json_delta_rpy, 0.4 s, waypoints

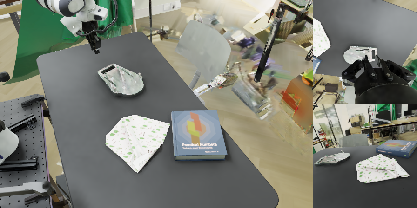R 472 286 214, 3 2 -100, -28 96 1, 34. Camera 384 -771 909, 24 65 -72, 94 -35 0

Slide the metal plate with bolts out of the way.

{"arm": {"position": {"x": 33.1, "y": 98.7, "z": -146.0}, "rotation": {"roll": -1.2, "pitch": 2.0, "yaw": 7.7}, "grip": 0.39}}
